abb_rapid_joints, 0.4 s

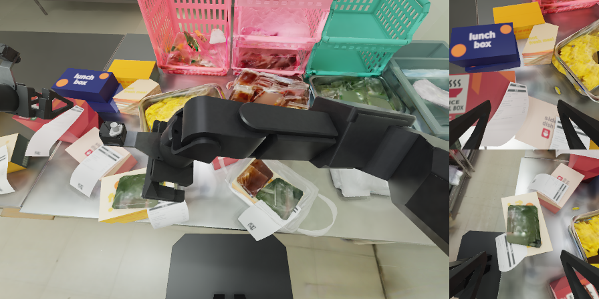R joints -53 8 80 -114 -56 -4 68, 354 159 223, -5 64 -77, 100 7 0, 96. L joints 37 -80 -55 90 80 -5 -31, 557 471 199, 64 -18 -75, -26 -97 0, 85. Torso joints 38. Base. Camera 218 23 549, 49 0 -87, 1 -100 0
T_ROB_R: MoveAbsJ [-53.1,7.9,79.6,-114.3,-56.3,-3.5,67.8], vmax, fine, tool0;
T_ROB_R: g_MoveTo 96.2;
T_ROB_L: MoveAbsJ [36.9,-79.5,-55.1,90.5,79.7,-5.4,-31.1], vmax, fine, tool0;
T_ROB_L: g_MoveTo 85.2;
Set_torso [38.4];
Set_base [0.0,0.0,0.0];

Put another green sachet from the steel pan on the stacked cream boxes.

T_ROB_R: MoveAbsJ [-50.6,13.8,77.9,-120.8,-50.6,-12.3,68.5], vmax, fine, tool0;
T_ROB_R: g_MoveTo 97.1;
T_ROB_L: g_MoveTo 86.1;
Set_base [0.0,0.0,0.2];
